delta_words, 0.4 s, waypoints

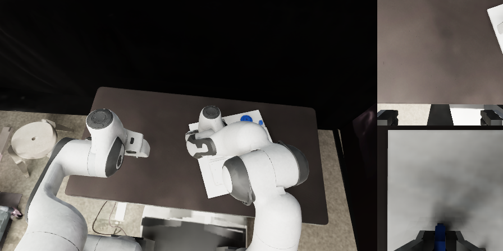R 100 1159 489, 0 100 0, 97 0 23, 9. L -223 879 315, 0 100 1, 99 0 -10, 78. Camera 1189, 1 90 44, 100 -1 0

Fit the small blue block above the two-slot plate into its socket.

R right 15 up 23 near 31 tipaway 0 close 9 L open 1
